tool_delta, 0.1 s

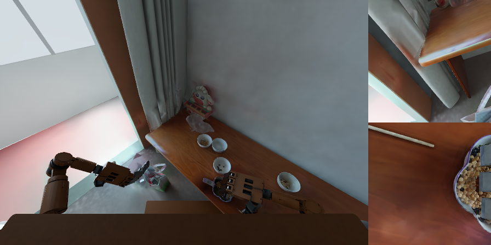R 308 805 139, 36 87 -34, 8 -39 -92, 81, tips -132 -42 140, -183 -133 129, -162 -165 126, -136 -190 114. L -394 768 357, -31 26 91, 95 1 32, 121, tips -131 38 143, -216 178 106, -192 209 105, -162 233 93. Base. Camera 880, 0 73 68, 100 0 0

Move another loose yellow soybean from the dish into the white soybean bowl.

R500499502500500500499t500500500i500500500m500500500r500500500 L500500500i501500501m501499501r501499501 B500500500
